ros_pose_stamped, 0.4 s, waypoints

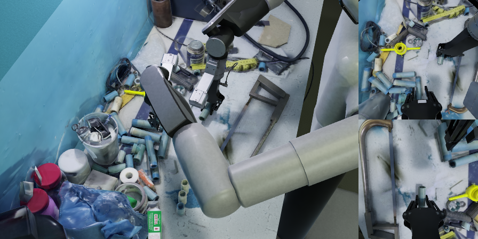R 374 -68 29, 3 17 -99, 99 -15 0, 23. L 464 72 78, 2 -22 -98, -99 -14 1, 35. Camera 193 732 1090, 19 -56 -81, -95 -32 0
right_pose: {position: {x: 0.3735, y: -0.0677, z: 0.0293}, orientation: {x: -0.755, y: -0.650, z: -0.067, w: 0.055}}
right_gripper: {position: 0.0235}
left_pose: {position: {x: 0.4642, y: 0.0724, z: 0.0779}, orientation: {x: 0.752, y: -0.650, z: 0.081, w: 0.074}}
left_gripper: {position: 0.0355}

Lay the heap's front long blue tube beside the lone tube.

right_pose: {position: {x: 0.3717, y: -0.0635, z: 0.0264}, orientation: {x: -0.761, y: -0.644, z: -0.063, w: 0.055}}
right_gripper: {position: 0.0132}
left_pose: {position: {x: 0.4708, y: 0.0637, z: 0.0667}, orientation: {x: 0.752, y: -0.650, z: 0.081, w: 0.075}}
left_gripper: {position: 0.0356}
